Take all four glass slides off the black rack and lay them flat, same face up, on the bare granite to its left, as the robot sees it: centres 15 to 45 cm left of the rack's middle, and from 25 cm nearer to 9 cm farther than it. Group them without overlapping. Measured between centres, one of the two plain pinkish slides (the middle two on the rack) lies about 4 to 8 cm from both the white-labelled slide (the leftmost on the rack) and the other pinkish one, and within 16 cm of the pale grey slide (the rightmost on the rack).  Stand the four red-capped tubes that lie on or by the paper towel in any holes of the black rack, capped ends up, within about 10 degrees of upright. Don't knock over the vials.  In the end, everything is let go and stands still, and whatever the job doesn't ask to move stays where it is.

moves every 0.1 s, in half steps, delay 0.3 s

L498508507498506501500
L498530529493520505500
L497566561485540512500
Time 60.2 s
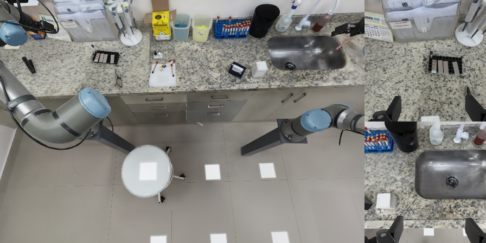C571 R690663421498588547600501501087 L331662425500588548600500499088

L506610590479562517500
L525650610474578521500
L553684619471592524500
L582710616469600527500
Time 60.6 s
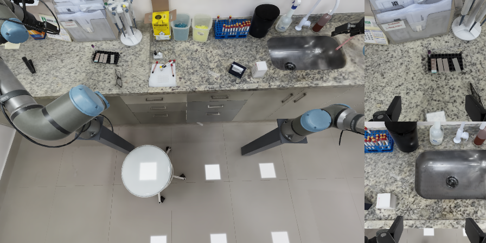C571 R690663421498588547600501501087 L331671433504591541598505479088

L608728600469606527500
L626734574471602524500
L633724546474596521500
L621698521477582517500
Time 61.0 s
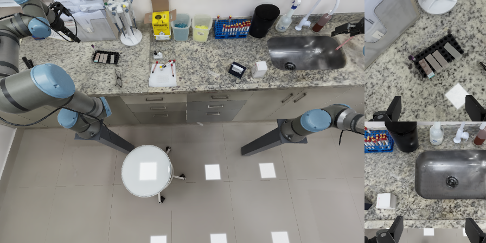C571 R690663421498588547600501501087 L344707454508598519566510426088

L598656504483566513500
L562600496488542509500
L528546496495520504500
L506512500
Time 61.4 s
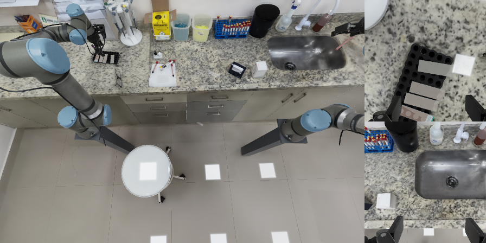C571 R690663421498588547600501501087 L366743460502600502518502402088

hold
hold
hold
L501512502503500501500
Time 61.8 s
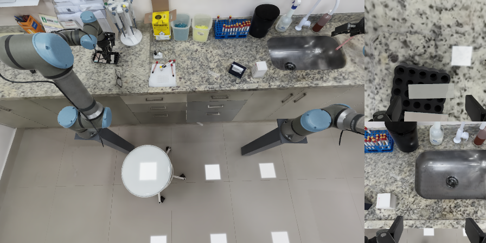C571 R690663421498588547600501501087 L369749460500600500509500400088

L499520503504500500500
L501526502504500500500
L499524503504500500500
L501518502
L500518500
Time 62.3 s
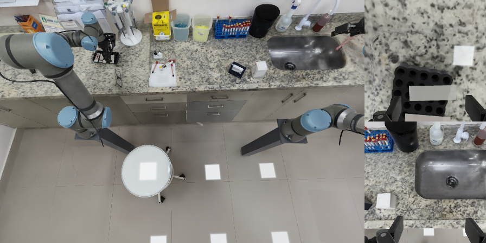C571 R690663421498588547600501501087 L369751460500600502509502400088

L501516497
L499516498
L499512498
L499510498
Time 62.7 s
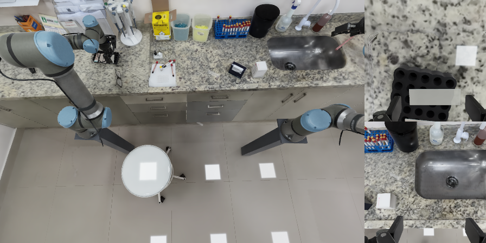C571 R690663421498588547600501501087 L369755460500600503509503400088

L499508498
L499506498
L500504500500500500493
L500504500500500500493
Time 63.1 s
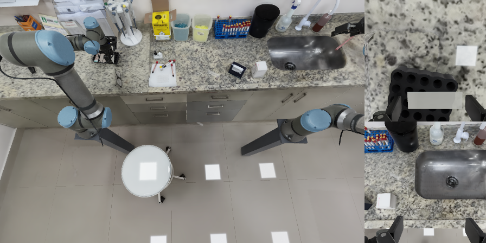C571 R690663421498588547600501501087 L369756460500600503509503400088

L500502500500500500486
L499502498500500500493
L499502498500500500493
hold
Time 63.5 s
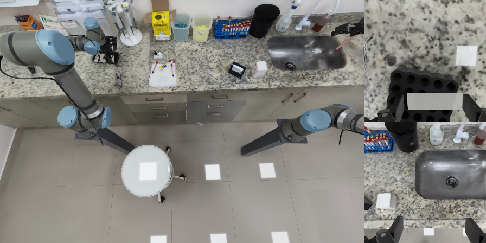C571 R690663421498588547600501501087 L369757460500600503509503400081

L499488498
L499476498
L500466500
L501470502
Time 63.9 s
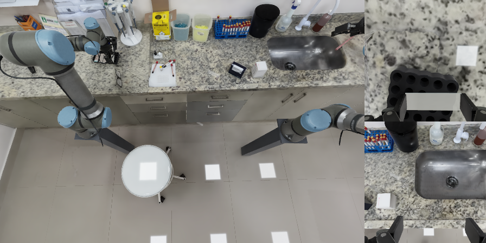C571 R690663421498588547600501501087 L369757460500600503509503400075

L501482502
L501492502
L500498504
L501498502
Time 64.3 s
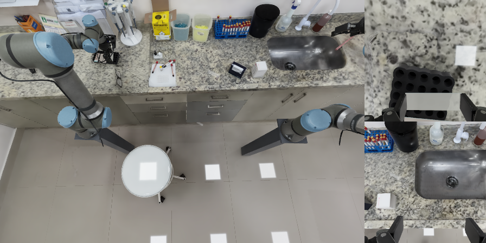C571 R690663421498588547600501501087 L369752460500600503509503400075

hold
hold
hold
L478500491
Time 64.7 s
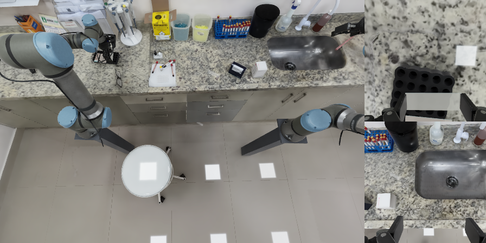C571 R690663421498588547600501501087 L369752460500600503509503400075

L424500463
L365502425498498501500
L338506394
L356508392497498503500
L402508417
L455504459
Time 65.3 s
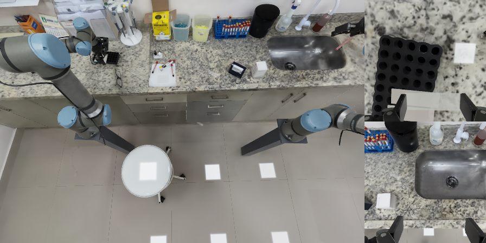C571 R690663421498588547600501501087 L350752449499600502510502401075

L488502490
hold
hold
hold
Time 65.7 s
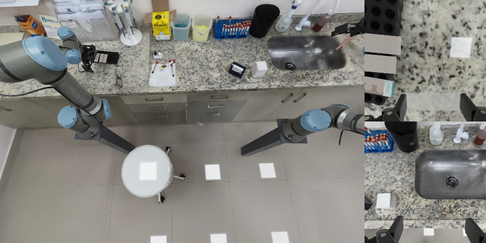C571 R690663421498588547600501501087 L338753439498600502510502401075

L479502489
L428506461499498498500
L370512423
L342514393497498497500
L359514388
L405510414497498497500
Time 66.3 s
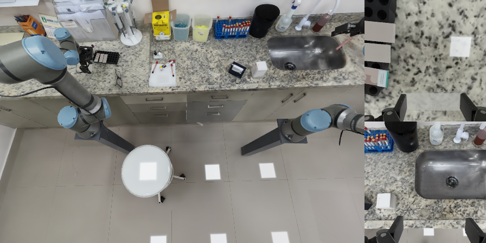C571 R690663421498588547600501501087 L327754433499600501511501401075

L458506456
L489502489
hold
hold
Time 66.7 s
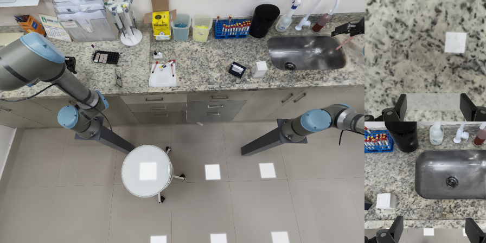C571 R690663421498588547600501501087 L308756417500600500512500401075

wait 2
L501508504
L500516511
L499520515
L499518515
L500512511
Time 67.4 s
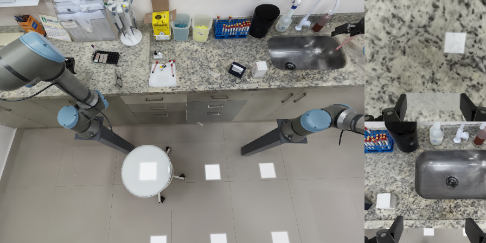C571 R690663421498588547600501501087 L308757418500600500512500401075

L500514506
L499514503
L498512501
L500508500
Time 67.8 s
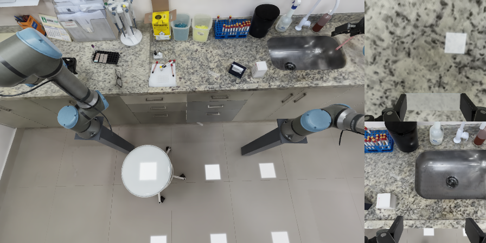C571 R690663421498588547600501501087 L308760420500600500512500401075

L500506500
L502506499
L501506497
L501502497500500500514
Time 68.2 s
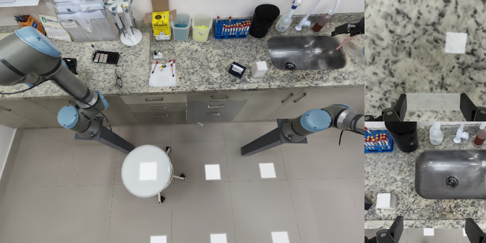C571 R690663421498588547600501501087 L308762420500600500512500401075

L500502500500500500514
L500500500500500500514
L500498500
L500486500
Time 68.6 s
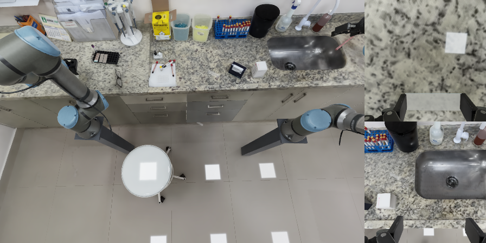C571 R690663421498588547600501501087 L308762420500600500512500401085

L500474500
L498464501
L498474501
L498488501
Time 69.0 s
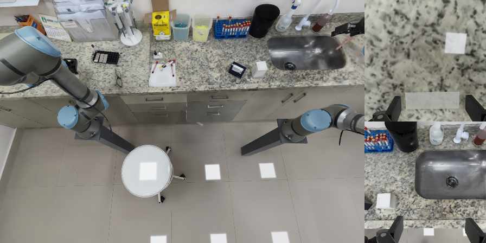C571 R690663421498588547600501501087 L308761420500600499512499401088

hold
hold
hold
L508496514
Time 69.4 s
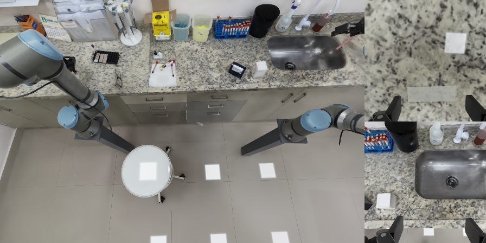C571 R690663421498588547600501501087 L308758420500600500512500401088

L529490549500504500500
L566482597500508500500
L607478635500512500500
L647478652500512500500
L675480647500512500500
L687484626500512500500
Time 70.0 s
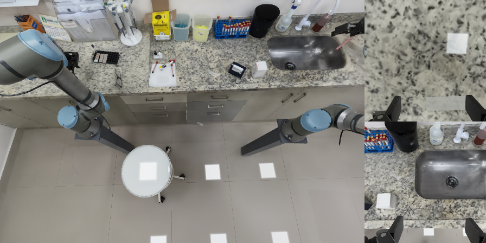C571 R690663421498588547600501501087 L317755434500600500508500400088

L668488595500510500500
L617494556500508500500
L556498524
L515502505
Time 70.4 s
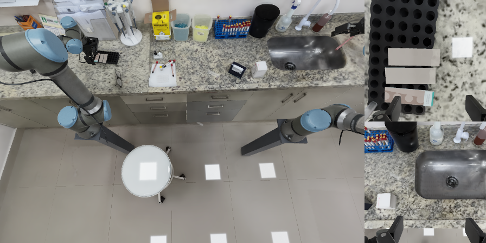C571 R690663421498588547600501501087 L349751458500600500500500400088

hold
hold
hold
hold
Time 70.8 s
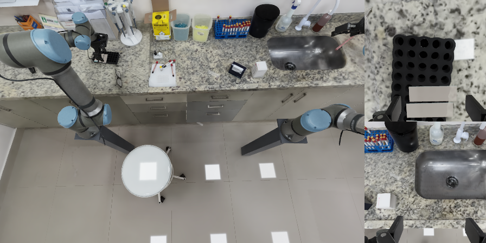C571 R690663421498588547600501501087 L356751461500600500498500400088

L500508500503500501500
L498516501504500500500
L500520500506500500500
L500520500
L499518498
L499516498
L499512498
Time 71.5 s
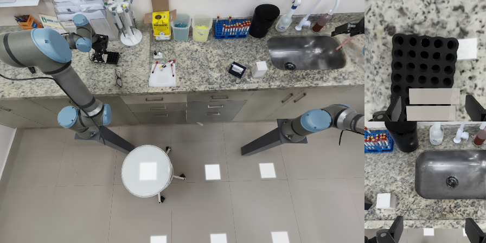C571 R690663421498588547600501501087 L356754462500600504498504400088

L501510497
L501508497
L501506497
L499504498500500500492
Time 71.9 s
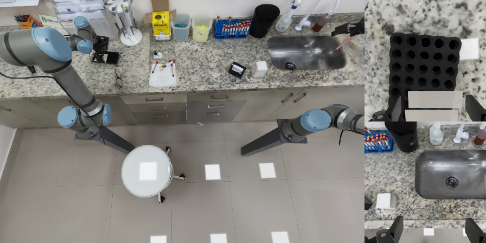C571 R690663421498588547600501501087 L356756462500600504498504400088

L499504498500500500492
L499504498500500500486
L500502500500500500493
L501502497500500500494
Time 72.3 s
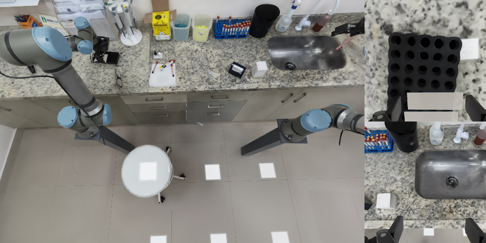C571 R690663421498588547600501501087 L356757462500600504498504400081

L501502497
L501490497
L501476497
L500466500
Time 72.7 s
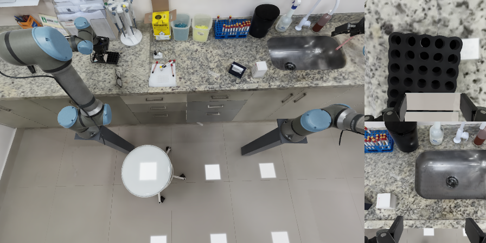C571 R690663421498588547600501501087 L356757462500600504498504400075

L499470503
L501484502
L500494500
hold
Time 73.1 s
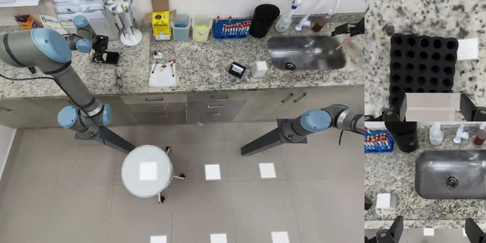C571 R690663421498588547600501501087 L356753461500600503498503400074

hold
L479498489
L426498462500496500500
L368500422498492501500
L341504391498490501500
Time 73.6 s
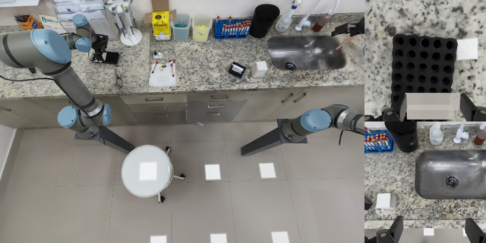C571 R690663421498588547600501501087 L355752461500600504498504400074

L359508387501492502500
L405508414
L457504459
L489500489
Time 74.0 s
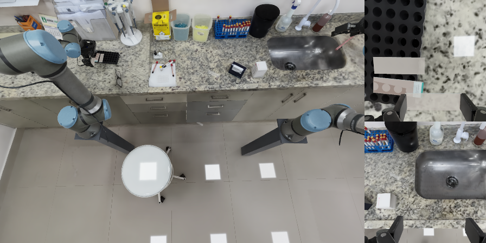C571 R690663421498588547600501501087 L331753444499600503504503400074

hold
hold
hold
L479500491500498500500
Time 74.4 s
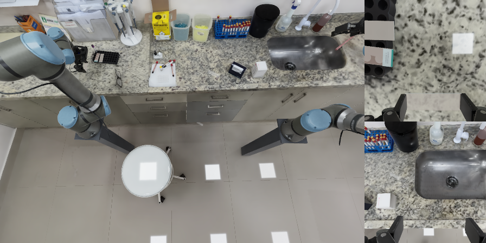C571 R690663421498588547600501501087 L325754439499600503504503400074

L428504461497496499500
L372512420496492500500
L342516389495490498500
L357516383495490498500
L402510411497492499500
L457506454
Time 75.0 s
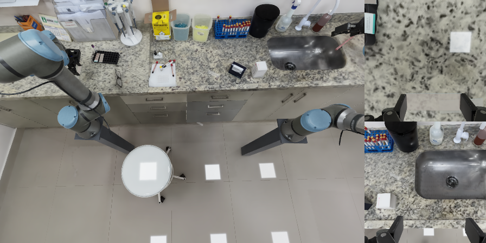C571 R690663421498588547600501501087 L307755428499600501508501400074

L489502487
hold
hold
hold
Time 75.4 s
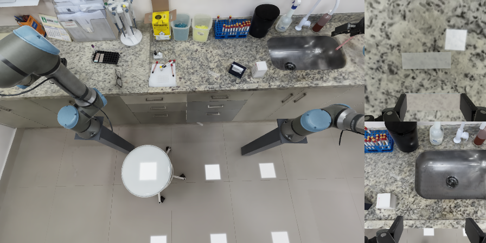C571 R690663421498588547600501501087 L295757417500600500512500401074

L500508506
L500514511
L499520515
L499516515
L499514513
L498512507
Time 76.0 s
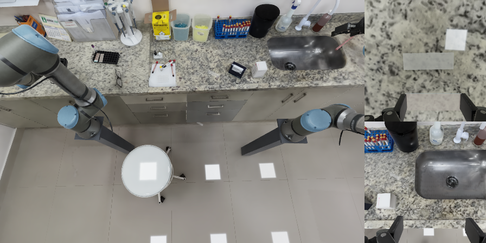C571 R690663421498588547600501501087 L295759418500600500512500401074

L499514503
L500510500
L502510499
L500508500
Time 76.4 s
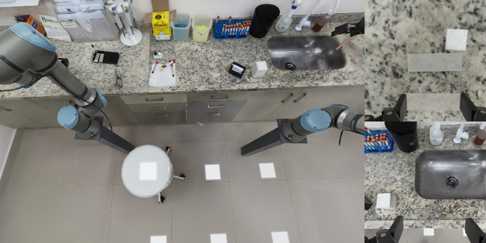C571 R690663421498588547600501501087 L295761420500600500512500401074

L500508500
L500506500
L502502499500500500514
L502502499500500500514
